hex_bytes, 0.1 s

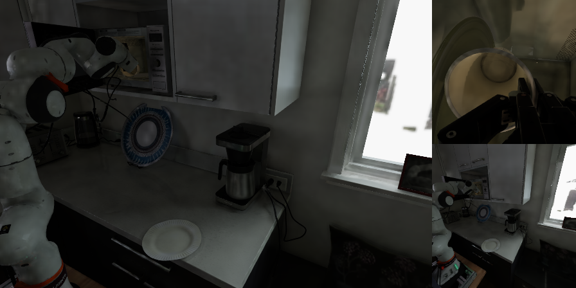R -436 60 1302, -10 18 98, -2 -98 18, 10. Camera 712, 0 37 93, 100 0 0

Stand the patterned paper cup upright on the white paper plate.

8028227F97C4806815E26
